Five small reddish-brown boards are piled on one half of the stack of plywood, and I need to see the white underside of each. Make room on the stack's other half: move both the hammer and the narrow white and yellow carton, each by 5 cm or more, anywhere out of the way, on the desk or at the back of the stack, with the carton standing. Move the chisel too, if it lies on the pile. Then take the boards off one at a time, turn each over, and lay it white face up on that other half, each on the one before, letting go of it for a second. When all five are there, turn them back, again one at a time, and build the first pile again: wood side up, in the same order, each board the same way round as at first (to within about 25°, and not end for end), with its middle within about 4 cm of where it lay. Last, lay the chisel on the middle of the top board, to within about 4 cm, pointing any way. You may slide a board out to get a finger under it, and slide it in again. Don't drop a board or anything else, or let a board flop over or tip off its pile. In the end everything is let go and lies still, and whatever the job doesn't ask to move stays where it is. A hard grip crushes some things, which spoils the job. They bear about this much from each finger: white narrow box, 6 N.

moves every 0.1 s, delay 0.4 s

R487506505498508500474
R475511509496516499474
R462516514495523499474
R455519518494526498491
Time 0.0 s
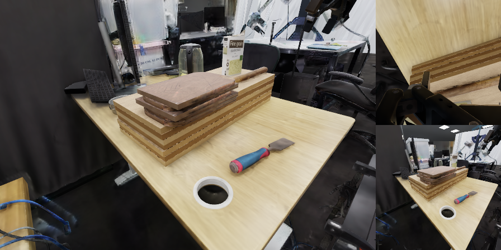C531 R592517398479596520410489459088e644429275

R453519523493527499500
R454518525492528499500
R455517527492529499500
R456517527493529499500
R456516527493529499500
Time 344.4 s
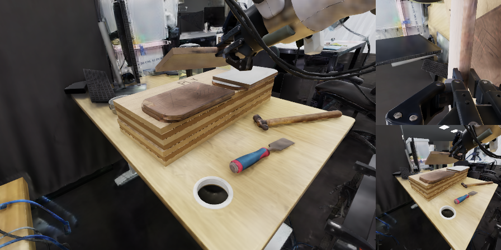C531 R518520366458537583510593464015e630426282

R476538488513484512490
R476539489510486511490
R479529492504491509490
R481526496501495508490
R483521500500498507490
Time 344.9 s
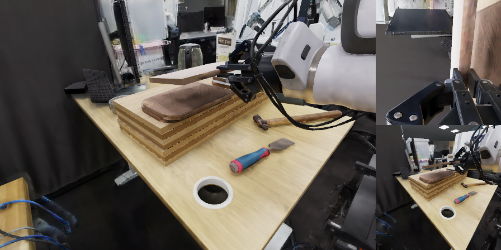C531 R518531362439511578509599492015e619426289

R483512503500499508490
R483512505499499508490
R484512506498500507490
R485512507498500507490
R486511507498500507490
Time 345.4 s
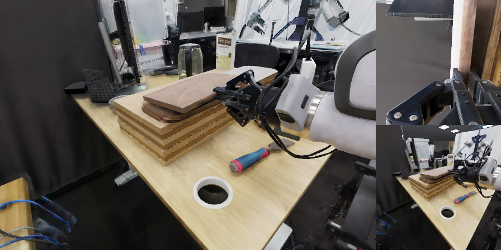C531 R515543359431504572507600501015e603429302

R487509506498500506490
R487510506498500506490
R487512506498500505490
R487514506498500505490
R487514506498500505490
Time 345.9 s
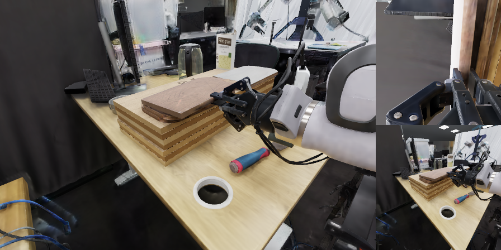C531 R514547360430502572505600501015e598431307

R488513505498501505490
R489512504497501504490
R490510503497500504490
R490509503497500504490
R490509503497500504490
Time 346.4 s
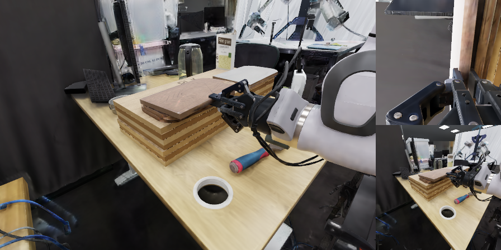C531 R513548361430501572504600502015e596432310

R491509503498500503490
R494508502
R497506500
R500505499
R501503498
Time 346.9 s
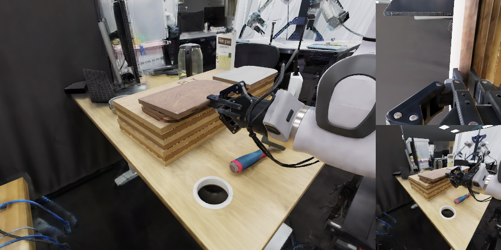C531 R511549361430501572502600501015e594434311

R501501498
R501501498
R501501498
R501501498
R501501498
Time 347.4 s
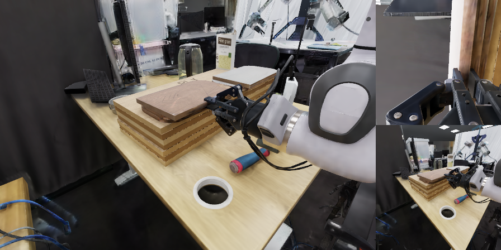C531 R510550362431499572500600500015e591436314

R501501498
R501501498
R501500498
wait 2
R501499498500500500540
R501499498500500500540
R501499498500500500540
R501497500501501501528
R502495503501501501515
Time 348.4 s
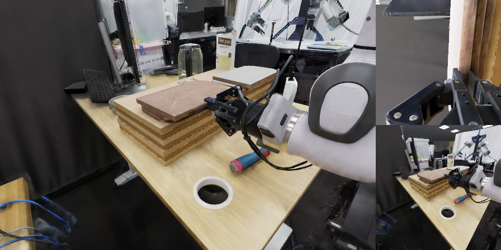C531 R510551362430500572500600500015e591436314

R503495504
R503495504
R503496503
R503497503
R503499502
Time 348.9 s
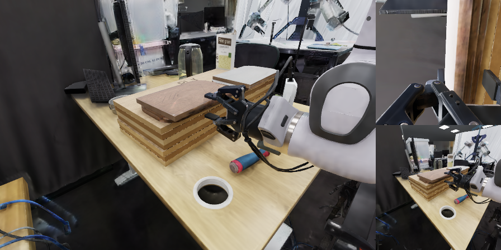C531 R509552361430502571501600499054e591436313

R503500502
R503500501
R503501500
R509501493
R515500486
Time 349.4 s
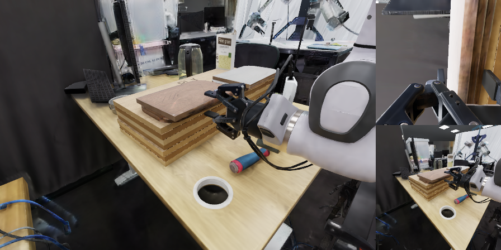C531 R509550362430500572500600500054e592435313

R519498481498501500500
R519494478496502499500
R515486484491505498500
R511479491487507497500
R506470499483510497500
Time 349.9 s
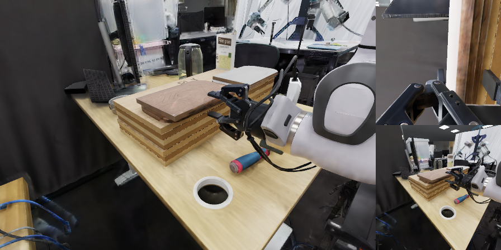C531 R513551361431501573500600499054e592435312

R503463505481511497500
R500461510480513497500
R497461515481513496500
R495465520480514495500
R493470524480514495500
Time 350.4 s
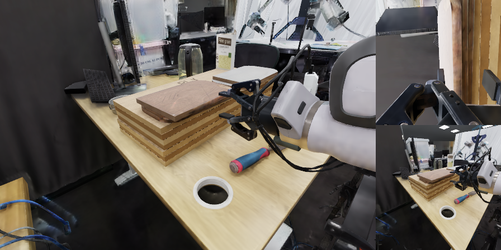C531 R519550359441515579503599483054e603429302

R490473526479514495500
R489475528478513495500
R488477529478513497500
R488477531478512498500
R489477531479512499500
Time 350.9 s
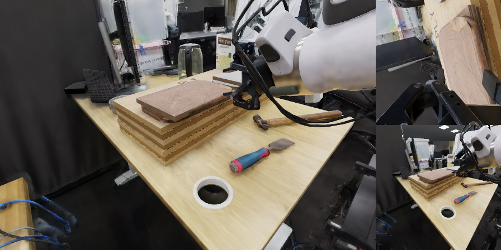C531 R522537364460539583499590457054e621425287

R489478531479512500500
R490479532480512502500
R491481532480512502500
R491484532480512503500
R492487531480512503500
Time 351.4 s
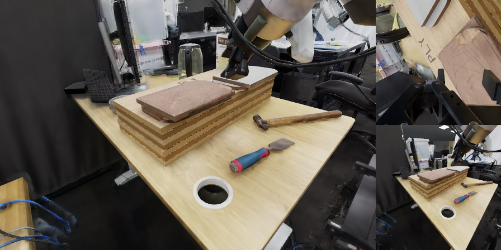C531 R523529374479564574487573433054e625425287

R492491531481512504500
R492494531481513504500
R493497532481513505500
R494498532481513505500
R495499532481513506500
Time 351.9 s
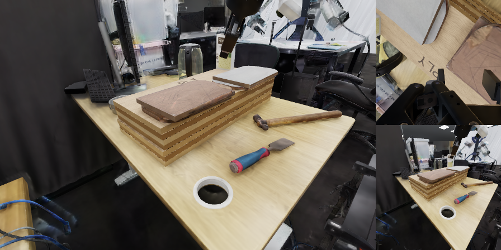C531 R525521384487580558465551421054e626425290

R496500532481513507500
R497502531482513508500
R499503530483513509500
R501505529484513510500
R502506529485513511500
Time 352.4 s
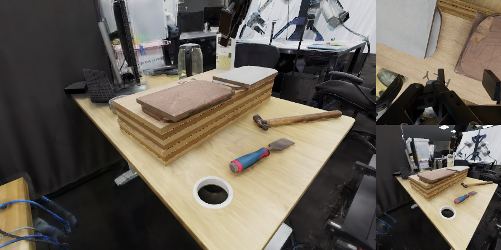C531 R528517393487591540442526422054e625425295

R505507529486513512500
R507508529486513512500
R509510528488513513500
R510511528489513514500
R511513527490513515500
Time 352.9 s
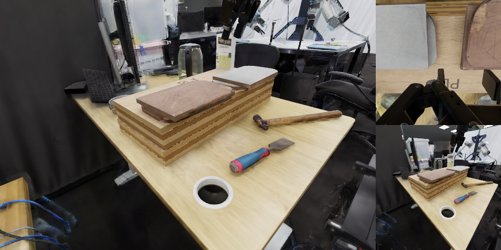C531 R532516400477594523424497436054e623425299

R514516526492514516500
R517520523493514516500
R520522520494514516500
R522523517496514516500
R524522515497514517500
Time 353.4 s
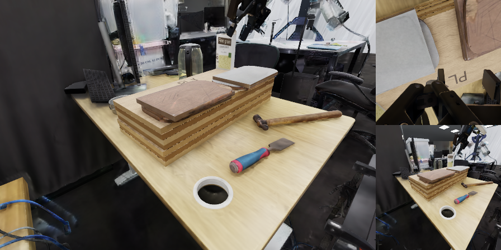C531 R537517407460591514415469457054e624425302

R525523511498514517500
R527522508499514518500
R528521506500514518500
R528520503501514518500
R529520501503514518500
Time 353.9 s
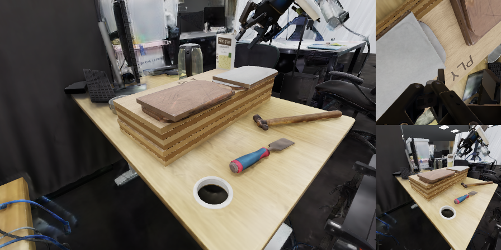C531 R545523412441579517419444481054e626425303

R529520500504514518500
R528520499505513519500
R528520499505513520500
R529520501507513520500
R530523504508513519500
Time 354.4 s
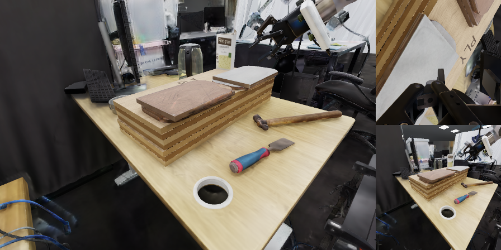C531 R556532414428562531435424501054e628426304

R531527507509514518500
R531532510509514517500
R529536513509514516500
R528539515509514516500
R524541517508513514500
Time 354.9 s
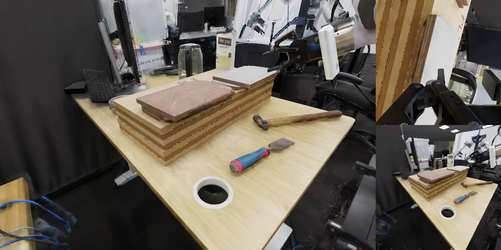C531 R566538412421537548463408509054e630426306

R520543518508512512500
R511539519506508508500
R502533519505505504500
R494525521504502500500
R490515523503500498500
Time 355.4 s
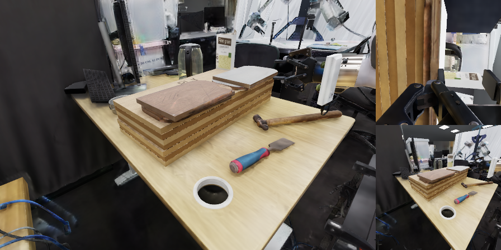C531 R575545414426508567494400505054e621430320

R489509522503499497500
R493506518502499497500
R495508516501499497500
R495510515500500497500
R494512516500500497500
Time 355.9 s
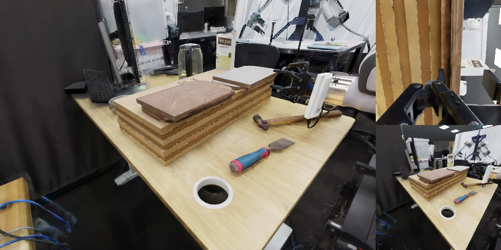C531 R575552418431499572503400502054e609438335

R492512516500499497500
R492513515500499497500
R494514514499499496500
R496515512499499496500e495508511
R497514511499499496500
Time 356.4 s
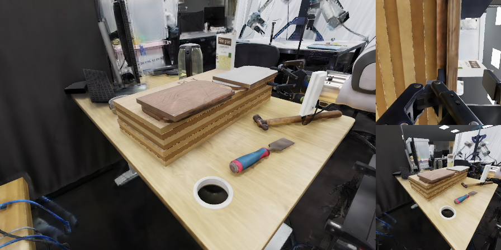C531 R573551420431498572503400500054e608439335

R498513510500499497500
R499512510500499497500
R500512509500499497500
R499512508500499497500
R499510505
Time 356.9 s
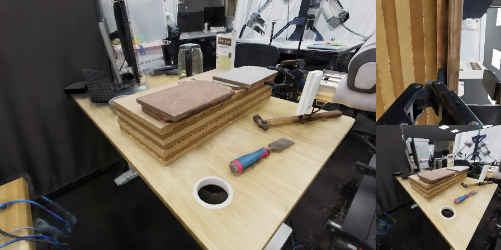C531 R572551422431498572503400500054e608439335

R498507502
R499503500
hold
R500497498
R501496498
